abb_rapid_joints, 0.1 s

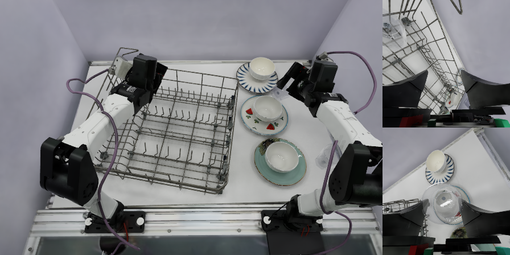R joints -6 88 65 -9 -2 26, 450 -331 189, 84 -6 -53, -30 -88 -38, 81. L joints -21 92 76 -19 -26 -73, 458 173 228, 84 13 -52, 51 -48 71, 88. Camera -111 44 856, 50 0 -87, -1 -100 0
T_ROB_R: MoveAbsJ [-6.2,87.6,65.0,-8.9,-1.7,25.6], vmax, fine, tool0;
T_ROB_R: g_MoveTo 81.3;
T_ROB_L: MoveAbsJ [-21.4,92.0,75.8,-18.9,-25.7,-73.1], vmax, fine, tool0;
T_ROB_L: g_MoveTo 87.8;

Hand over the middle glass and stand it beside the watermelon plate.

T_ROB_R: MoveAbsJ [-10.5,90.1,66.0,-12.0,-3.3,17.0], vmax, fine, tool0;
T_ROB_R: g_MoveTo 55.2;
T_ROB_L: MoveAbsJ [-23.1,96.7,79.4,-26.7,-35.4,-73.4], vmax, fine, tool0;
T_ROB_L: g_MoveTo 88.4;
